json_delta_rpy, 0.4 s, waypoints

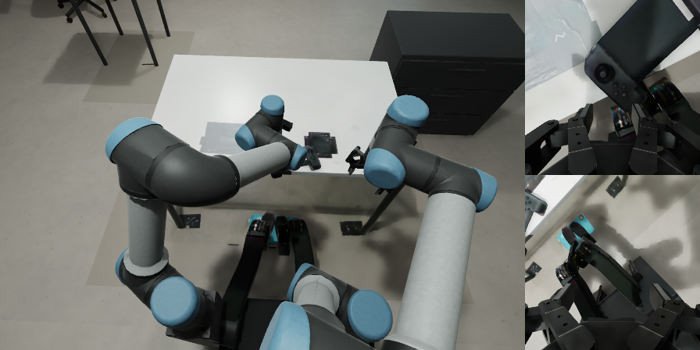R 338 -250 316, 2 1 -100, -66 -75 -2, 85. L 570 27 89, 0 0 -100, -46 -89 0, 45. Camera -115 18 1030, 54 3 -84, 6 -100 0

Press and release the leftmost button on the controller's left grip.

{"right": {"position": {"x": -0.1, "y": 0.0, "z": -0.1}}, "left": {"position": {"x": 0.6, "y": -3.2, "z": -21.3}, "rotation": {"roll": 0.0, "pitch": 0.3, "yaw": 0.3}, "grip": 0.00}}
